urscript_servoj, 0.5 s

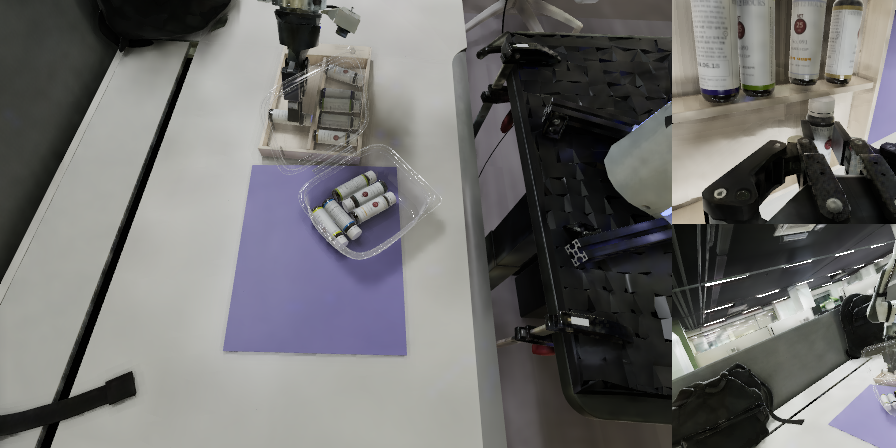R joints -35 45 12 -106 32 135 -50, 561 -144 35, 5 52 -85, 3 85 52, 23. Camera 452 351 566, 3 -45 -89, -100 -7 0
servoj([-0.6184, 0.7936, 0.2171, -1.8565, 0.5558, 2.3632, -0.8722])
rq_move(189)

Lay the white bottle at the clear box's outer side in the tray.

servoj([-0.5959, 0.8315, 0.1966, -1.8119, 0.5110, 2.3556, -0.8197])
rq_move(254)
